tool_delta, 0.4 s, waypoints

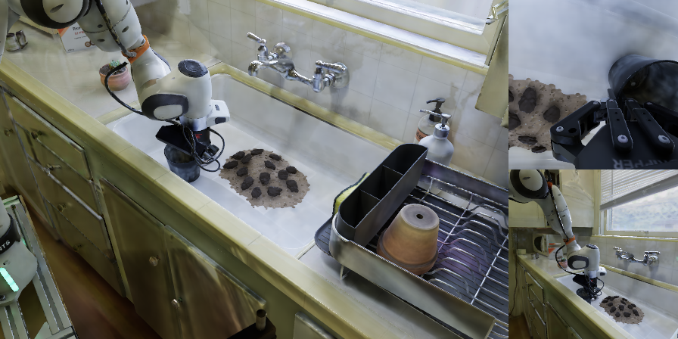R -166 841 1077, -5 97 22, -87 -15 47, 6. Camera 918, 0 63 78, 100 0 0

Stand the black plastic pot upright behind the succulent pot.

R499497499500500501495
